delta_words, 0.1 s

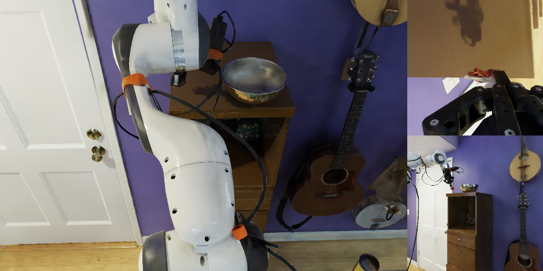R -61 516 790, -2 90 43, -18 42 -89, 2. Camera 1199, 0 68 74, 100 0 0

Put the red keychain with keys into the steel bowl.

R right 6 up 64 away 2 tipaway 8 cw 7 tipleft 5 close 2
